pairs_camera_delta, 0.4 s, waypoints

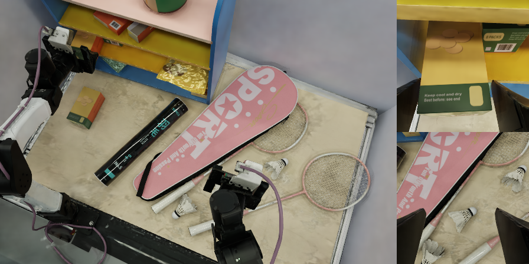R 96 120 798, 23 -65 73, 95 32 -2, 86. L -383 -271 979, 27 -81 53, 96 27 -8, 86. Camera 1047, 0 -30 -95

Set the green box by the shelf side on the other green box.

R: position x=+0 y=+0 z=+0 rotation rx=+0.1 ry=+0.0 rz=+0.0 | L: position x=-1 y=+4 z=+7 rotation rx=-1.7 ry=-0.2 rz=-0.3 grip=-4
